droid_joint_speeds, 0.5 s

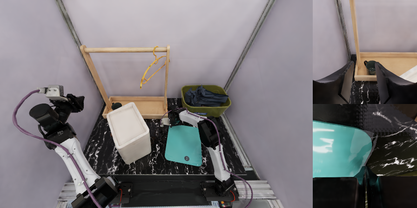R joints 28 132 99 -41 7 -73, 461 -116 13, 31 4 -95, 93 16 32, 0. L joints 43 65 76 -3 43 -5, 326 450 457, 100 -1 9, -1 -100 -1, 39. Camera -115 55 869, 69 0 -73, -1 -100 -1

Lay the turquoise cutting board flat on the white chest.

[0.18, -0.26, -0.44, 0.17, 0.04, 0.18, 1.00, 0.00, 0.00, 0.00, 0.00, 0.00, 0.00, 0.54]
